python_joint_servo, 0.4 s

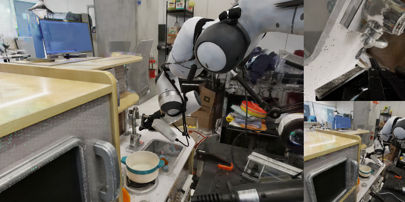R joints -15 82 -26 -64 130 142 -68, 721 -394 71, 82 -1 -58, 49 53 69, 1. Camera 240 406 515, 44 -84 -31, -89 -46 0
arm.servo_j([-0.265, 1.428, -0.446, -1.121, 2.272, 2.487, -1.183])
arm.gripper.move(0.001)

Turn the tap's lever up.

arm.servo_j([-0.300, 1.632, -0.471, -0.793, 2.239, 2.579, -1.032])
arm.gripper.move(0.000)
